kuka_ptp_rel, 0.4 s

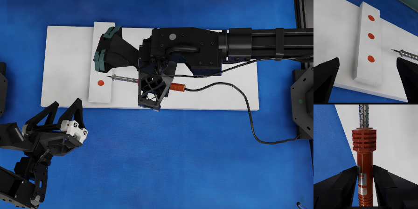R joints -3 22 -7 2 73 11, 20 -13 123, -2 -1 -100, 97 -25 -2, 15. L joints -43 15 35 -126 -98 -2, -33 191 123, 93 -19 -32, 2 -85 53, 65. Camera -164 6 786, 20 -3 -98, 2 -100 3

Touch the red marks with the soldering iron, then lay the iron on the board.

R: PTP_REL {A1 -3.87, A2 -10.27, A3 17.80, A4 0.81, A5 -14.69, A6 -8.50}
R: GRIP(0.0)
L: GRIP(65.8)
